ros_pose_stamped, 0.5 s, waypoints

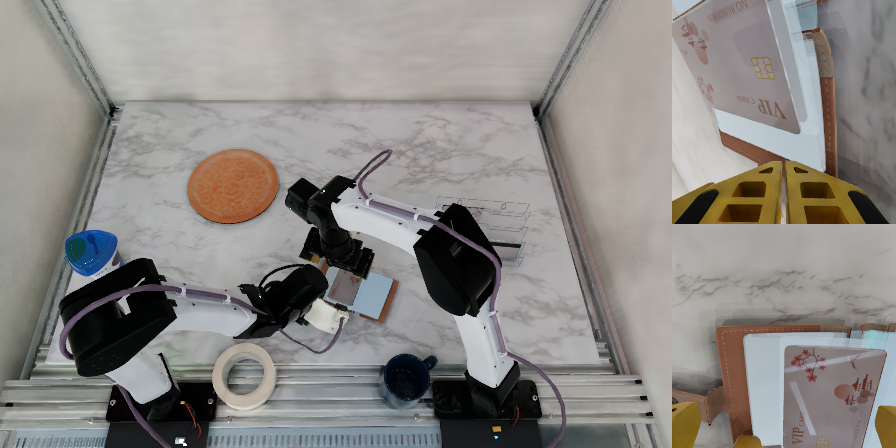R 262 -25 43, -2 -5 -100, -37 -93 6, 87. L 225 18 18, 57 -36 -74, -60 43 -67, 0. Camera -164 -6 944, 51 -2 -86, -1 -100 1
right_pose: {position: {x: 0.2622, y: -0.0249, z: 0.0434}, orientation: {x: 0.982, y: -0.186, z: -0.003, w: 0.028}}
right_gripper: {position: 0.0867}
left_pose: {position: {x: 0.2250, y: 0.0181, z: 0.0175}, orientation: {x: -0.433, y: 0.826, z: -0.315, w: 0.179}}
left_gripper: {position: 0.0000}

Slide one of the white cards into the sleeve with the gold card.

right_pose: {position: {x: 0.2446, y: -0.0502, z: 0.0353}, orientation: {x: 0.977, y: -0.186, z: -0.027, w: 0.097}}
right_gripper: {position: 0.0872}
left_pose: {position: {x: 0.2231, y: 0.0198, z: 0.0038}, orientation: {x: -0.432, y: 0.833, z: -0.296, w: 0.179}}
left_gripper: {position: 0.0001}
